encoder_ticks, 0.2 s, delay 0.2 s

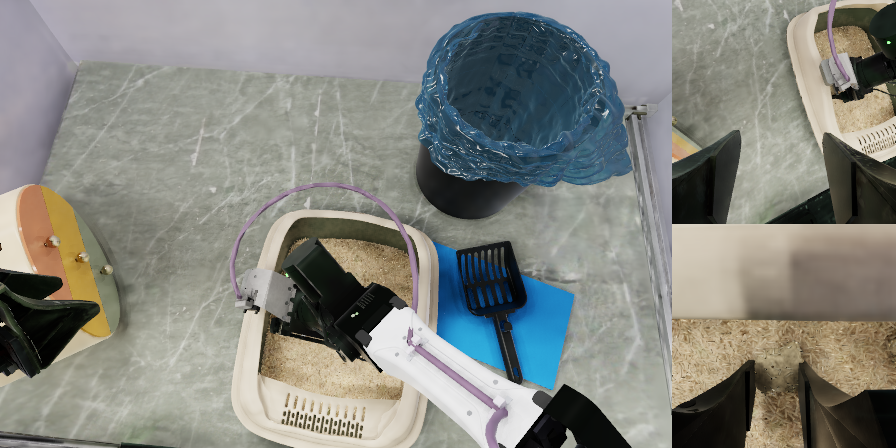R joints 49 115 73 -20 -19 -31, 261 53 23, 5 55 -84, 100 -9 0, 31. L joints 24 55 73 -65 46 20, 227 280 308, 73 -47 -50, -38 -88 27, 59. Camera 156 -5 770, 34 3 -94, 8 -100 0
2607,3355,2878,1826,1835,1697,31,2320,2677,2876,1312,2571,2279,59

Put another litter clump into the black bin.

2601,3307,2944,1717,1835,1701,0,2320,2677,2876,1312,2571,2279,60
